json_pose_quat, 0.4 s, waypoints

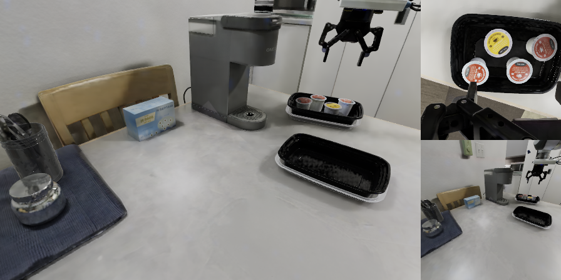R 562 -380 176, 3 3 -100, 95 32 4, 88. Camera 396 412 357, 55 -65 -53, -76 -65 0
{"arm": {"position": [0.562, -0.380, 0.176], "rotation": [0.001, 0.581, 0.814, 0.021], "gripper": 0.088}}

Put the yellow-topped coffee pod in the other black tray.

{"arm": {"position": [0.569, -0.396, 0.170], "rotation": [-0.001, 0.589, 0.808, 0.001]}}
